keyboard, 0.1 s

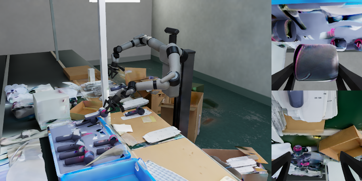R -227 625 2090, -30 94 -15, 45 0 -89, 77. L -213 697 1503, -70 65 -31, 41 0 -91, 58. Camera 869, 0 34 94, 100 0 0

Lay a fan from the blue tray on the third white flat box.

L> d25 f1 w1 x6
